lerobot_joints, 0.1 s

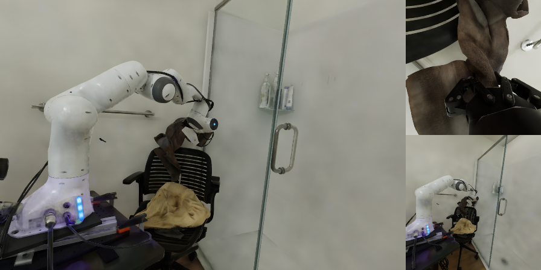R joints -2 54 17 -70 81 123 -74, 799 330 373, 25 95 -19, -62 30 72, 57. Camera -196 -744 518, 73 67 -12, 68 -73 7
{"j1.pos": -1.9, "j2.pos": 53.6, "j3.pos": 17.4, "j4.pos": -69.6, "j5.pos": 80.7, "j6.pos": 122.9, "j7.pos": -74.1, "grip.pos": 65}

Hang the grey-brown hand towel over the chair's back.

{"j1.pos": -1.8, "j2.pos": 54.2, "j3.pos": 17.3, "j4.pos": -68.5, "j5.pos": 80.9, "j6.pos": 123.8, "j7.pos": -73.1, "grip.pos": 23}
